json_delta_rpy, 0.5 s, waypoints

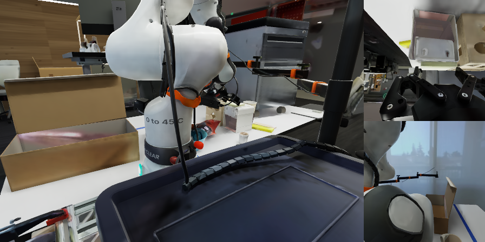R 307 -588 156, -3 -83 -56, 100 -4 0, 89. Camera -372 213 376, 79 -54 -31, -56 -83 0

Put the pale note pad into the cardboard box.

{"arm": {"position": {"x": 0.2, "y": 3.3, "z": 5.0}, "rotation": {"roll": -0.5, "pitch": 0.1, "yaw": -0.3}, "grip": 0.76}}
